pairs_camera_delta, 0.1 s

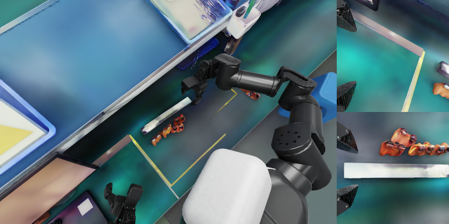R 104 -70 1008, -30 49 82, -60 -76 24, 64. L -220 342 853, -27 -25 93, 86 38 35, 92. Camera 1007, 0 -29 -96

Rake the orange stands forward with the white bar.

R: position x=+7 y=-7 z=-14 rotation rx=+0.4 ry=-0.2 rz=+0.1 grip=+29 | L: position x=+0 y=+0 z=+0 rotation rx=-0.1 ry=+0.0 rz=-0.1 grip=-1
